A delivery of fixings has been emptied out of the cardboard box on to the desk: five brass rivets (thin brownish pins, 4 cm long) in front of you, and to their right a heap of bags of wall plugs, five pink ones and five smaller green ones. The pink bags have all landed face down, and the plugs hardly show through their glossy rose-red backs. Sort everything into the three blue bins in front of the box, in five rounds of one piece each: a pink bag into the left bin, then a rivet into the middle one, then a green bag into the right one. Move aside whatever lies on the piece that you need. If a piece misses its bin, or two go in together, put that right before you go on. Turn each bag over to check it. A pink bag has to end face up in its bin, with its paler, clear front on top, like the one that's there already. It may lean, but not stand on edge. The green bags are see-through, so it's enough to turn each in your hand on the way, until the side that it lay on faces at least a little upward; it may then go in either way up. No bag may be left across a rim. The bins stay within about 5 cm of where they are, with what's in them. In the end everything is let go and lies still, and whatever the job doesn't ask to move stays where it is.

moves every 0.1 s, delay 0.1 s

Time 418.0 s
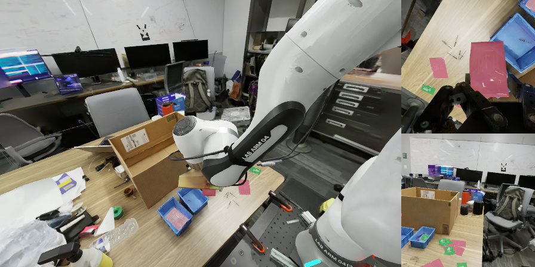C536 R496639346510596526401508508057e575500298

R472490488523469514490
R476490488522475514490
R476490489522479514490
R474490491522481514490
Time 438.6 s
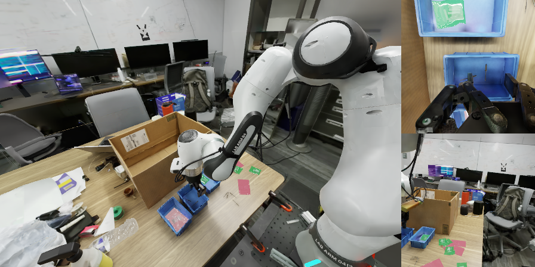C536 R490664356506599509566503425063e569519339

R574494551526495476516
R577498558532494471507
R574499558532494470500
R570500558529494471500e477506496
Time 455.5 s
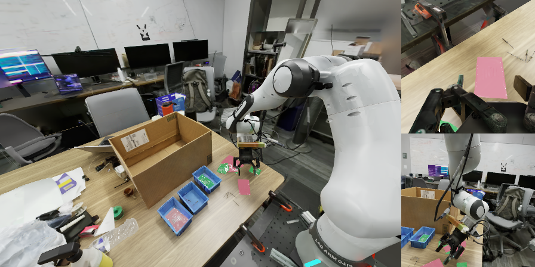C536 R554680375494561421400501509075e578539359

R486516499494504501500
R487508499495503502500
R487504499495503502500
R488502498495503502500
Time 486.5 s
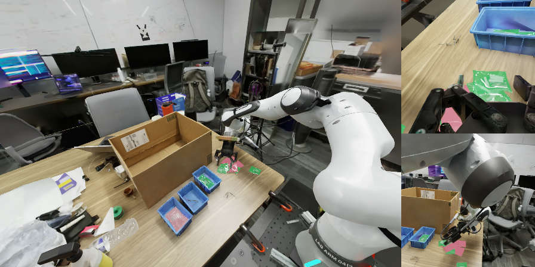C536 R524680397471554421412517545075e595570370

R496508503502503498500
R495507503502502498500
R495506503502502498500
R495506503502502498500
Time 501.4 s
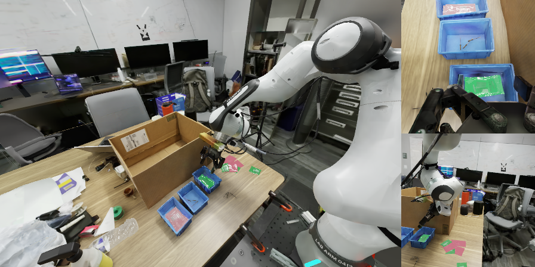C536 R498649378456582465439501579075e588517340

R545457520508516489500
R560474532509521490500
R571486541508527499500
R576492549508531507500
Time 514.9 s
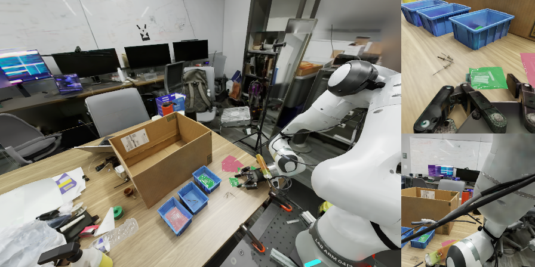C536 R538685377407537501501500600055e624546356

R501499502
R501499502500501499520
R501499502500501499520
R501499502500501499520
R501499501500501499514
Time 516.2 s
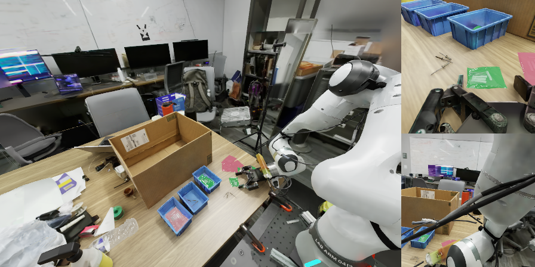C536 R539685378407537502502500600075e624546356

R500491498
R500483499
R501470505501501496500
R503458510501503493500
R505461530501507485500
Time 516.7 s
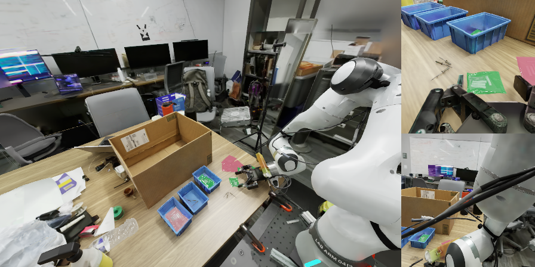C536 R538679381408539505505498600075e622540353

R507467545500511478500
R506482551499510479500
R503493549499507484500
R500506536499504491500
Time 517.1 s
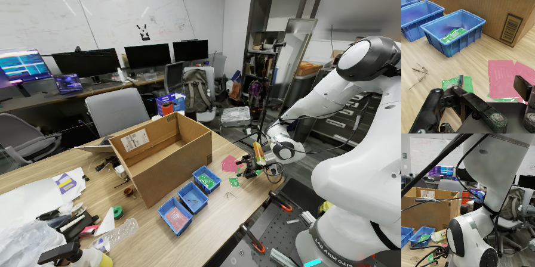C536 R540674393417554514513496599075e617531350

R500516528499503496500e485511514
R500520518e491516516
R501522512
R499519510
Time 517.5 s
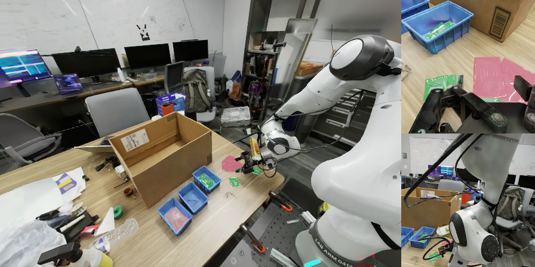C536 R540677398420557515515496599075e613531351

R499516509
R499513509
R499511508
R499510508
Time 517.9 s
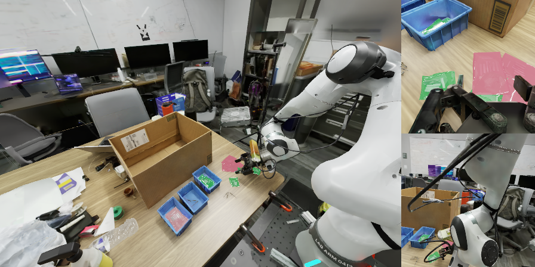C536 R540679399419557515516497599075e614534353

R499510507
R499509507
R499509507
R499508506
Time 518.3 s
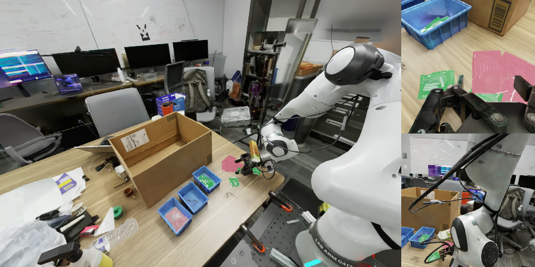C536 R540680399419557515517497599075e614535354

R499507506
R499507506
R499506506
R499505506
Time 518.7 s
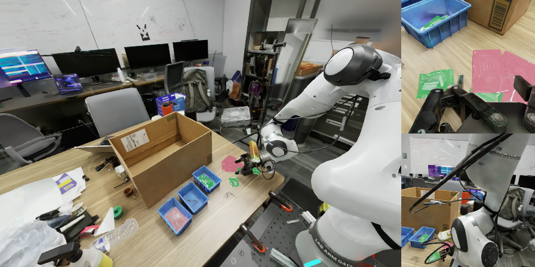C536 R540682400420557515516496599075e613536355

R498503504
R499501502
hold
hold
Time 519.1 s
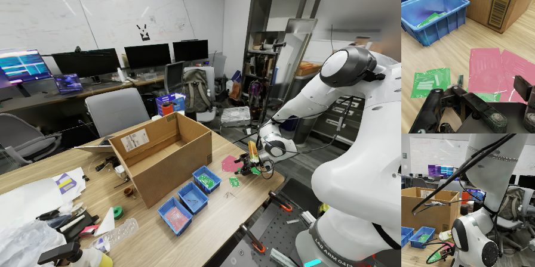C536 R540683400420558515516496599075e612537355

hold
hold
R500498499
R500498499
R500498499
R500498499
R500498499
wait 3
R501499499500500500460
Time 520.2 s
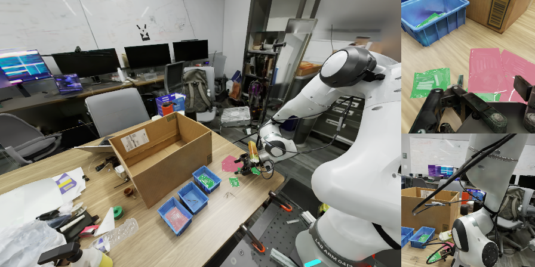C536 R540683401419557515516496599074e612537355

R500499499500500500460
R500499499500500500460
R500499499500500500460
R499491499500499500460
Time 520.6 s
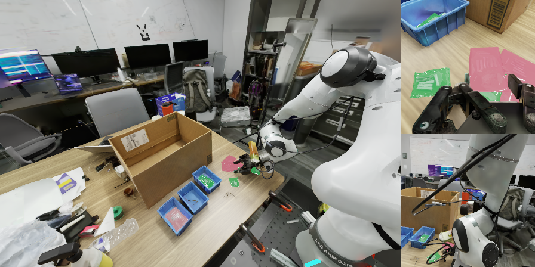C536 R540682400419557515516496599058e613536355

R498483499500499500460
R497462497502497493460
R497443495503494486490
R496426492504490476490
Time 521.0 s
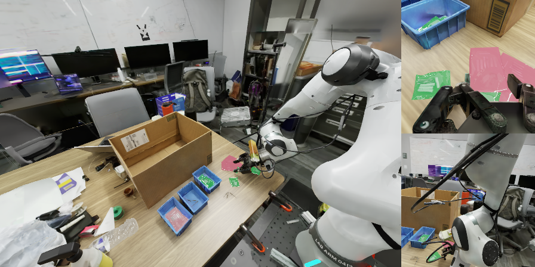C536 R538675401421559515513493599058e607528349

R497417489505486466490
R491426479506483461490
R485437473507482459490
R483457469507483462490
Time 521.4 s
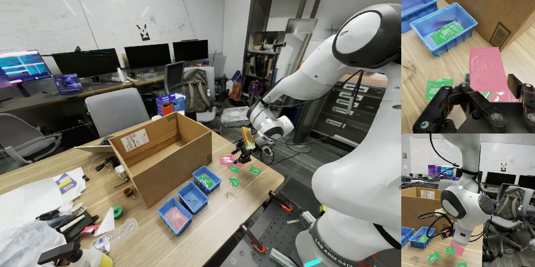C536 R534657398438579506494488599058e595513335

R484473469506484465490
R486485475506485470490
R488492481505486474490
R487494486505485476490
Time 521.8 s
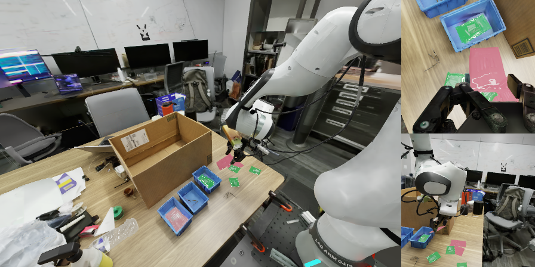C536 R528651387466594498471491595058e583505320

R483494487505484477490
R477492483503479475490
R470489480502474473490
R462486478501467472490
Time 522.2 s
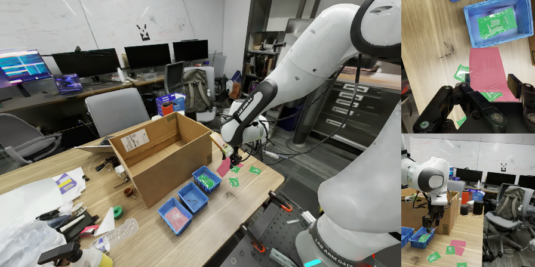C536 R523651377497600494445503583058e578504317

R456486476501461472490
R448489473503454478490
R442493470504450484490
R440496468508447495490
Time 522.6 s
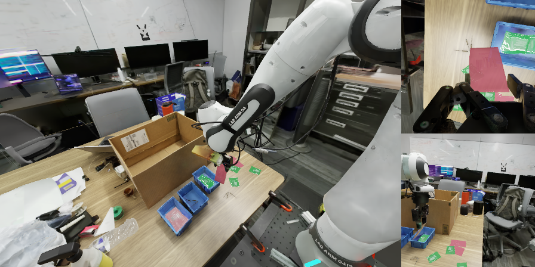C536 R512648366522598500416519551057e573505316

R441496467512446503490
R445494470516449510490
R449493470520452515490
R457491472521459517490
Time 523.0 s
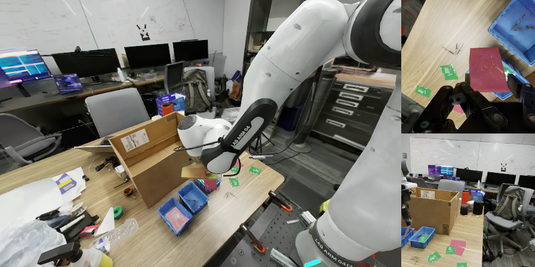C536 R497649358510597523401509506057e570505312

R462489471521466517490
R465488471519472517490
R466488472518475516490
R464488470518477517490
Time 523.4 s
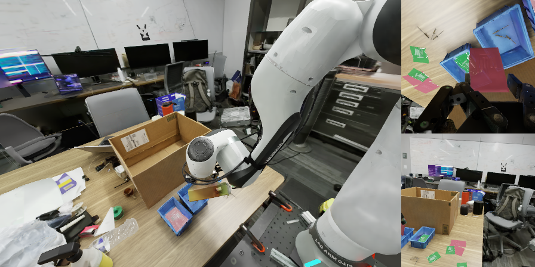C536 R490647352489589544403499477057e570503308

R461488468519477517490
R455488461522476518490
R451488456526476518490
R442489447529476519490
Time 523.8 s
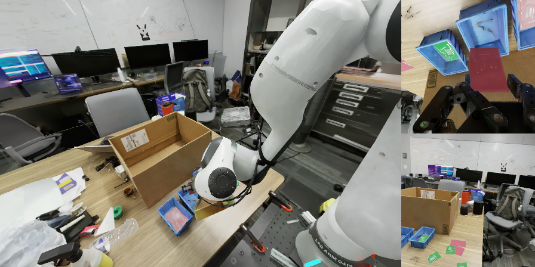C536 R480644345466572561411496455057e566504306

R436492438530477519490
R441508442525480516490e443528513
R448525449520483513490e432541524
R462539464512487509490
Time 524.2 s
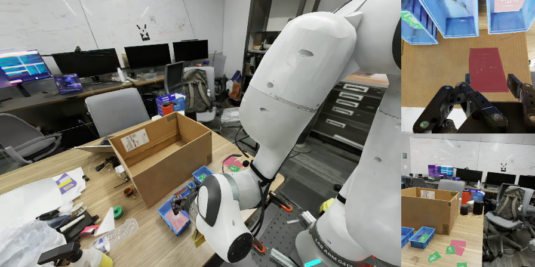C536 R467643332446544571421501439057e555510307

R471547478507491506490
R478539486501494504490
R481527489499496503490e473527520
R482515487497496503490e485516512
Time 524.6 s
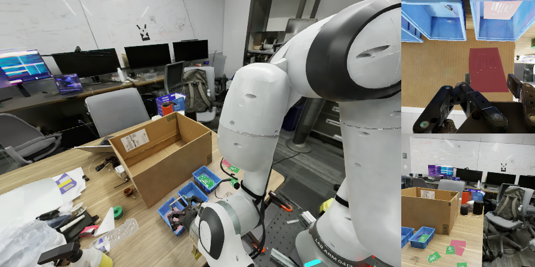C536 R465652331443539572423504437057e544517312

R483507486497496503490
R484504486496496503490
R486503487496496503490
R489504488496497502490
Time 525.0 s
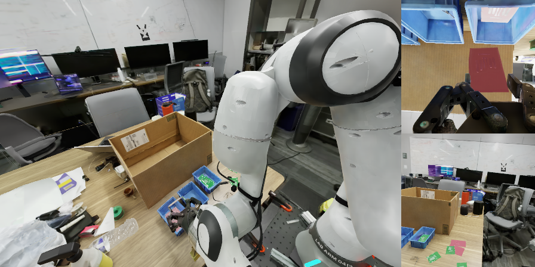C536 R462652330441538571424502435057e542520314

R493505490497498501490
R497505494
R499504497
hold
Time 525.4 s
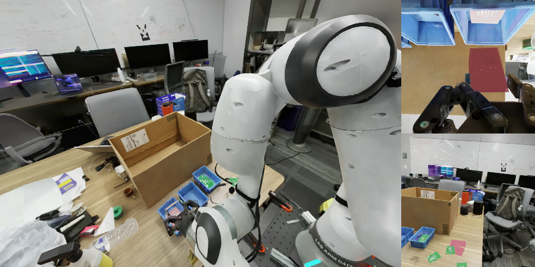C536 R461654328439538570425500434057e541520314

hold
hold
hold
hold
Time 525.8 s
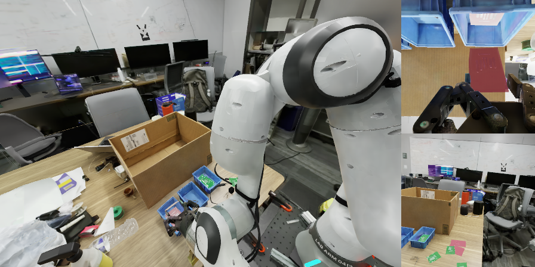C536 R461654328440539569425500434057e541521315

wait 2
R500502501
R499507502
R498517503
R498528504e484529527
R497533506e481536533
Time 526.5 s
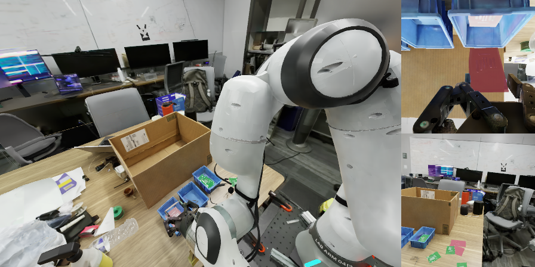C536 R460656327438540568426500433057e540523317

R498535508
R498530506
R497523503e489533529
R498513502e493524522
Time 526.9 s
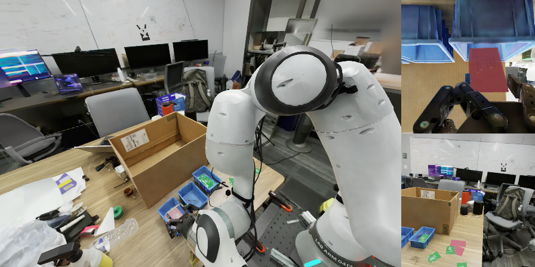C536 R460665329439541568425498434057e537530324

R499507502
R500504503503501499490
R500501502503500499490
R501501501503500499490
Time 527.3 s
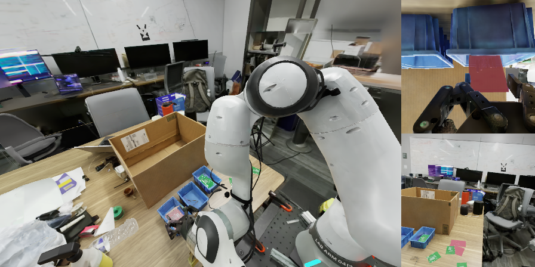C536 R460666329439540568425498434057e536534328

hold
hold
hold
hold
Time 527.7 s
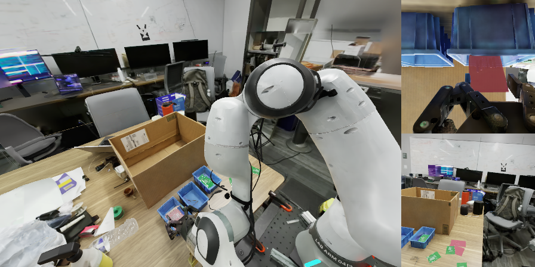C536 R460666329439539569425500434057e536535328

hold
hold
hold
R501500501500500500514
R500500500500500500513
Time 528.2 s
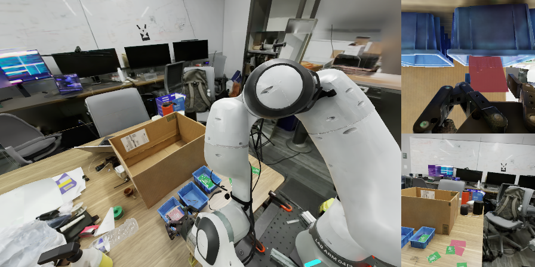C536 R460666330439539569425500434059e535535329

R500500500500500500513
R500500500500500500508
hold
hold
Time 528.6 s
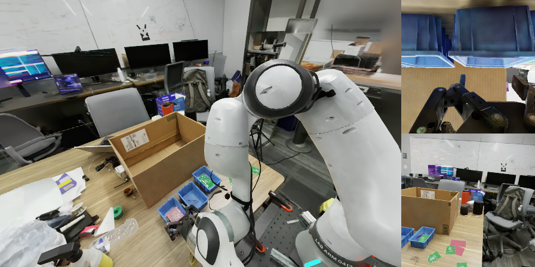C536 R460667330439539569425500434070e535535329

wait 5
R502491497
R504484495
R513470492499501497500e525473501
R522459492497502493500e539457497
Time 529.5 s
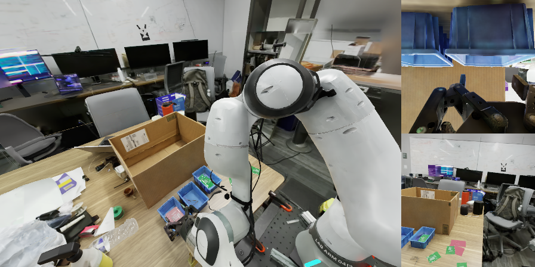C536 R459663327439540569425500434070e539532329

R543463505494504486500
R560472518492504481500
R577485532488505471500
R587494540484506463500
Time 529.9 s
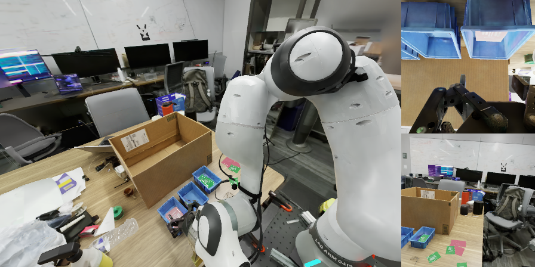C536 R470658330450555566423507436070e551522329

R587497541479506459500
R581496538477505460500
R572495532475503467500
R566497528473501473500
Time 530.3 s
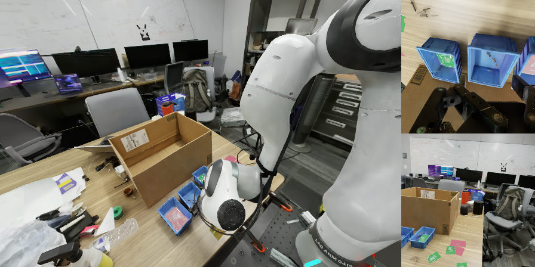C536 R495660343484584552427525437070e568510324

R564500527472500481500
R563502527471499487500
R565505529472498493500
R566506530474498497500
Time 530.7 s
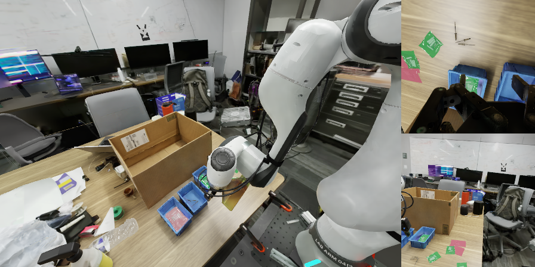C536 R516662353502598522433517428070e579507323

R557518525479499500500
R546528520483499502500
R527538508486500503500
R509544498487501504500
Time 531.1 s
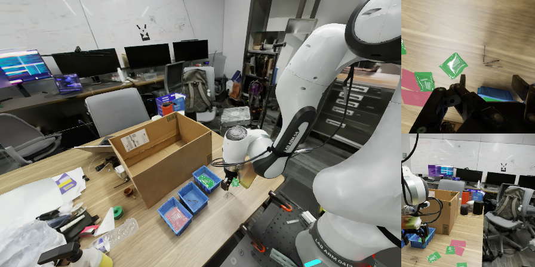C536 R531667360504600508434508425070e586509330

R496540496491501504500
R490534498494501504500e497531541
R489523499497502503500e493521526
R489512501499503502500
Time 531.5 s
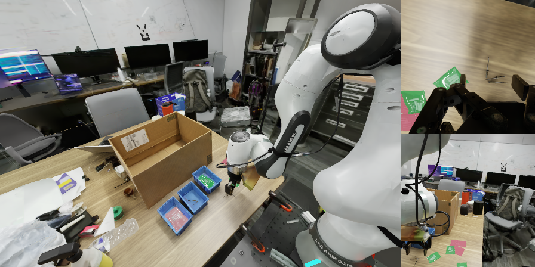C536 R532678358502600499436501423070e589517341

R491504502500503502500
R493500503501503502500
R496500503501504501500
R496500502501504501500
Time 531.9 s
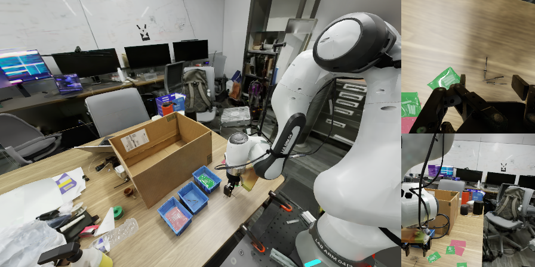C536 R531679358501600499435500424070e588519343

R496500502501503501500
R497500501
hold
hold
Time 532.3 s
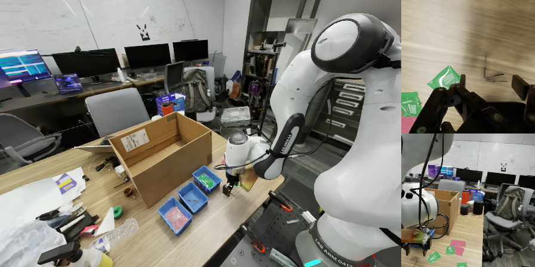C536 R530679359500600500433500425070e588519343

hold
hold
R501501499500500500460
R502502499500500500460
